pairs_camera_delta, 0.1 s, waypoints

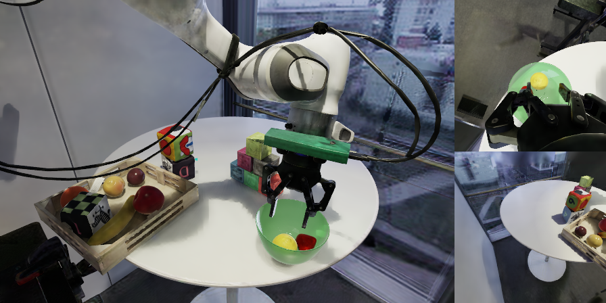R 124 135 541, -18 97 17, -90 -23 37, 63. Camera 483, 0 -88 -48

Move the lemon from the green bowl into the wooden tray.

position x=+3 y=+38 z=+20 rotation rx=-1.5 ry=+1.2 rz=+2.2 grip=+1
